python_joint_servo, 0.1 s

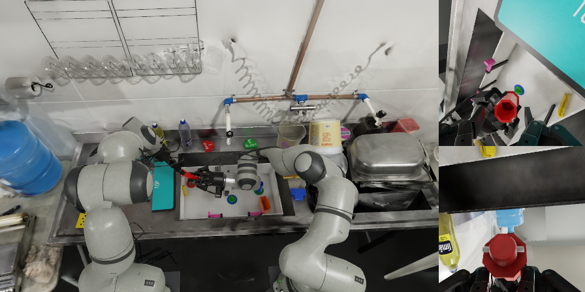R joints -21 69 42 -110 87 124 11, 503 132 65, 9 99 8, -99 8 8, 33. L joints -7 23 8 -116 -40 114 -104, 512 177 117, -27 -53 -80, 71 45 -54, 58. Camera -122 16 1250, 56 -3 -83, -5 -100 0
right.servo_j([-0.375, 1.203, 0.741, -1.914, 1.527, 2.159, 0.197])
right.gripper.move(0.033)
left.servo_j([-0.130, 0.408, 0.136, -2.028, -0.695, 1.986, -1.807])
left.gripper.move(0.058)

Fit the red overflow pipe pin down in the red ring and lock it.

right.servo_j([-0.376, 1.204, 0.742, -1.914, 1.526, 2.159, 0.197])
right.gripper.move(0.000)
left.servo_j([-0.135, 0.416, 0.129, -2.040, -0.709, 2.013, -1.798])
